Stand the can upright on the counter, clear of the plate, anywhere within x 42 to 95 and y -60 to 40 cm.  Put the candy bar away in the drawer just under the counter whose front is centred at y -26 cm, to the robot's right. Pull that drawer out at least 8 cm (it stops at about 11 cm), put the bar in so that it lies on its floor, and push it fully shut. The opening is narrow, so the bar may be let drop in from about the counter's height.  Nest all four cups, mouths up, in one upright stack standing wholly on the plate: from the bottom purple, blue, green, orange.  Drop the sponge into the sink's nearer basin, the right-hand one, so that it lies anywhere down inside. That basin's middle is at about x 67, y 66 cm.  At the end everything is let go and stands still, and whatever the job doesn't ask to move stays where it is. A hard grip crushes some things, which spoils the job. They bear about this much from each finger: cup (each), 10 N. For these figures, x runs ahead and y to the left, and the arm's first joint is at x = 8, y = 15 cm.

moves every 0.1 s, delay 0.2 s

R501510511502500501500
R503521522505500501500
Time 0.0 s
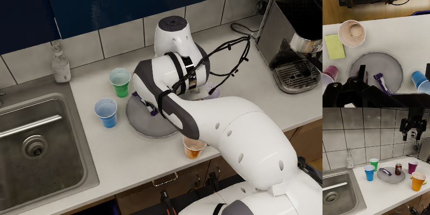C558 R507738398500600496404499472087e552652292

R504530531507500502500
R508537535507499501500
R510538537507498501500
R512538538506498500500
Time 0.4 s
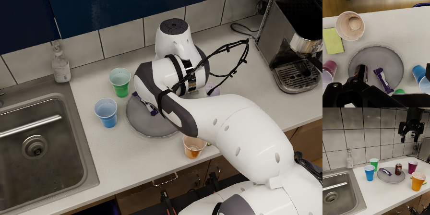C558 R506742404498600500404498472087e551651294

R512537539505498500500
R512536539504498499500
R511536539504498499500
R511536539502498498500
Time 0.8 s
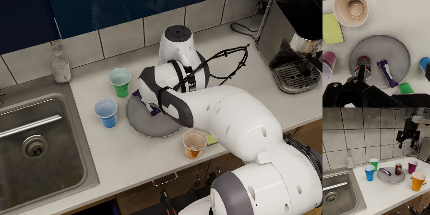C558 R507753414496600506404498472087e548649303

R511535540
R510534542
R510535544
R509536544499499498500
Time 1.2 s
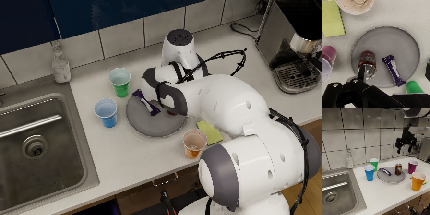C558 R509764423496600508404498472087e544648315

R508536543498499498500
R507537543496499499500
R506536541496499499500
R505533538496499499500
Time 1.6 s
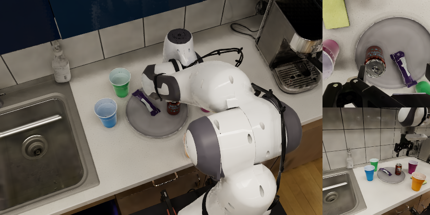C558 R512775435499600506404500472087e538650331

R504528533496499500500
R502524526497499500500
R502520519
R502516514
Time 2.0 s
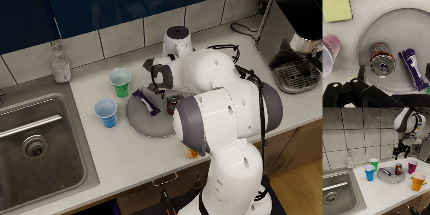C558 R513784442500600502404501472087e533654343

R501513511
R502511509
R502510509499499501500
R502509508
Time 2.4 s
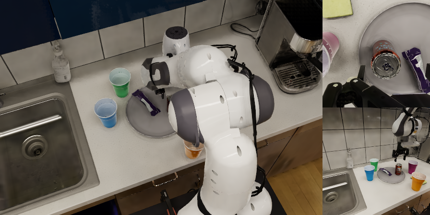C558 R513789445501600501404501472087e531656349

R502509509
R501508508
R501505507
R501503506
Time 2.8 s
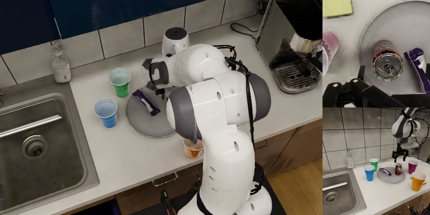C558 R513792446502600500404501472087e530658351

R501501505
R501500505
R501500504
R501500504
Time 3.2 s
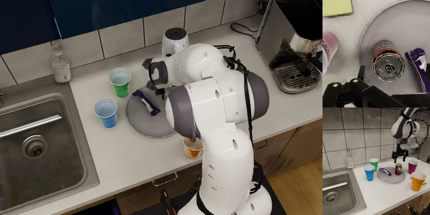C558 R513792447501600499404501471087e530658352

R500501502
hold
hold
hold
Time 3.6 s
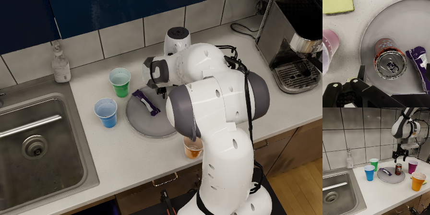C558 R514792448500600500404500471087e530658353

hold
hold
hold
hold
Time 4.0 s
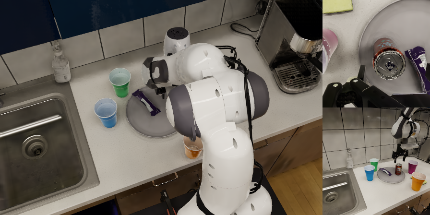C558 R513793448500600500404500471087e530659353

R502511501
R502520502
R503527503
R502528503
R502524503
R501519503
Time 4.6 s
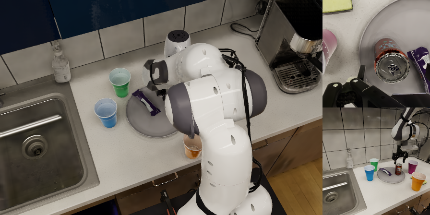C558 R514797448500600500404500471087e530660356

R500512503
R500509502
R500508502
R500509501
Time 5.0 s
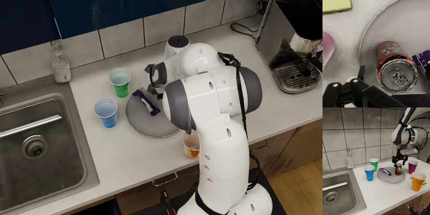C558 R514803449500600500404500471087e528663359

R500510501
R500509501
R499506501
R499503501
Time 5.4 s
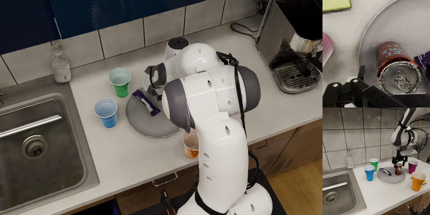C558 R515806449500600500404500471087e528664361

hold
hold
hold
hold
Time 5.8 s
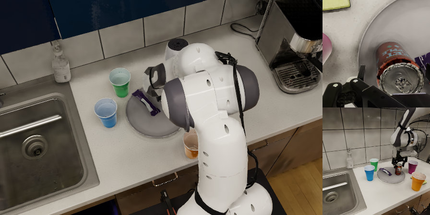C558 R514807449500600500404500471087e528665362

hold
R500500499500500500460
R500500499500500500460
R500500499500500500460
R500500499500500500460
R500500499500500500460
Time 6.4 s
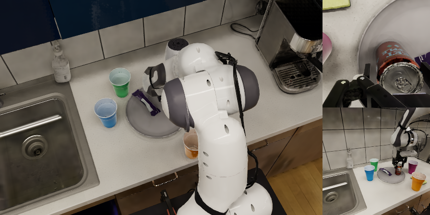C558 R514807449500600500404500471065e528665362

R501500499500500500460
R501500499500500500460
R501500499500500500460
hold
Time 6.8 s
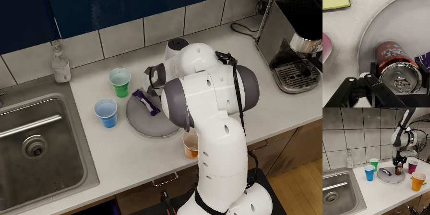C558 R514807449500600500404500471059e528665362

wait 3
R501487499501501500490
R501474499501502501490
R506452499504507502490
R511431497506512503490
R523418491506517503490
R520433486503514503490
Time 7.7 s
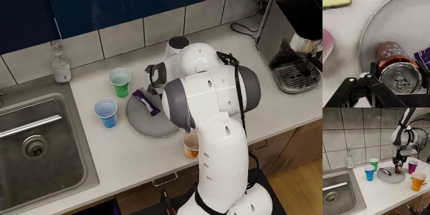C558 R515801452499600504403500474059e530662358

R527434481502515502490
R536442480501517502490
R546443481500520502490
R552452483500520501490
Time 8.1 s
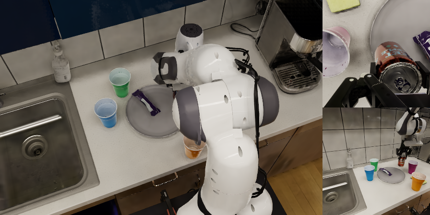C558 R522782451496600508401497488059e535655346

R552461484499519500490
R549469485499518500490
R547479486498517499490
R547485487498517499490
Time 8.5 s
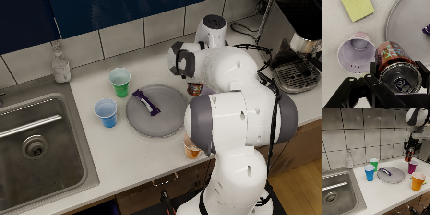C558 R536772449495599509400494504059e540652338

R548488488498518499490
R549493490497518499490
R549497490497518499490
R548500492496518499490
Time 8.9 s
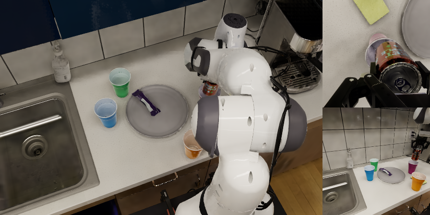C558 R552770447495599509403493522059e543651335

R545508494496519498490
R543515497495519498490
R541520501495519498490
R538526506495519498490
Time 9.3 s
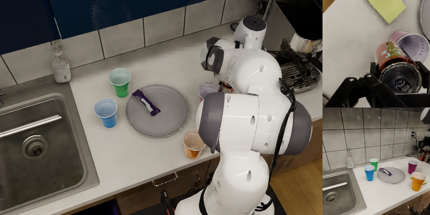C558 R566773443496600507408494538059e545652337

R535530510496519498490
R533532513497519498490
R529536514497518498490
R526538514497517498490
